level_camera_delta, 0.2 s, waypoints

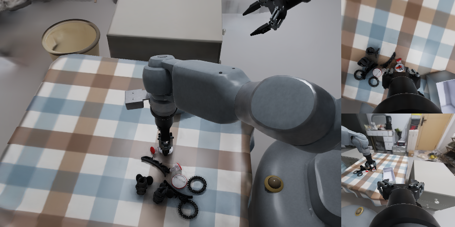R 236 646 875, -81 58 -8, -10 0 100, 101. L -16 839 548, 0 100 0, -11 0 99, 42. Camera 851, 0 78 63, 100 0 0

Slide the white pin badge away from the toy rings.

L500494499500500500458
